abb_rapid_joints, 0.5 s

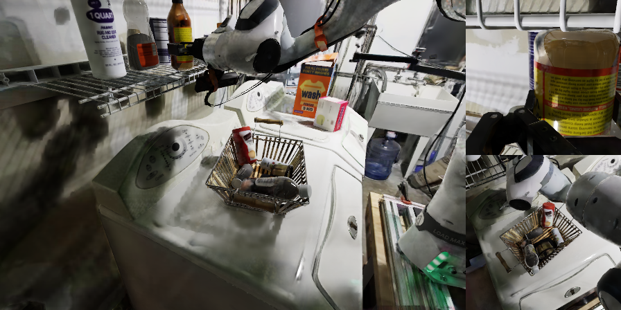R joints -3 13 8 -100 -127 145 131, 809 -6 376, 93 -37 -4, 37 93 -2, 68. Camera 351 608 456, 34 -78 -52, -90 -42 5
MoveAbsJ [-3.5,13.4,8.0,-100.1,-127.3,145.3,130.7], vmax, fine, tool0;
g_MoveTo 67.9;

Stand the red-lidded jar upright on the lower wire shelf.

MoveAbsJ [-3.5,13.4,8.0,-100.3,-127.9,145.2,131.3], vmax, fine, tool0;
g_MoveTo 85.0;
